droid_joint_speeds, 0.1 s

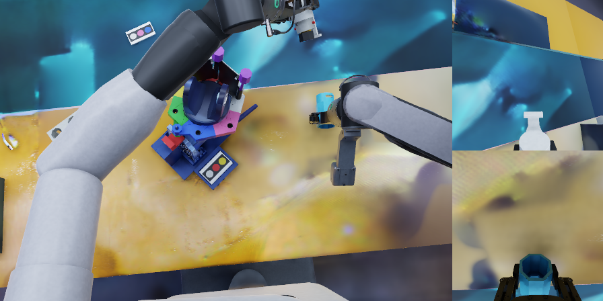R joints 54 57 -78 -105 -48 -29 68, 410 -230 50, 27 -4 -96, 13 99 -1, 42. L joints -71 0 61 -62 -131 31 57, 570 -160 253, 39 -53 -76, -9 -84 54, 42. Camera 151 -13 854, 25 3 -97, -9 -99 -6

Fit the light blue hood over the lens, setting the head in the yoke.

[0.05, 0.12, -0.01, -0.58, -0.56, 0.15, 0.02, 1.00, 0.00, 0.00, 0.00, 0.00, 0.00, 0.00, 0.00, 1.00]
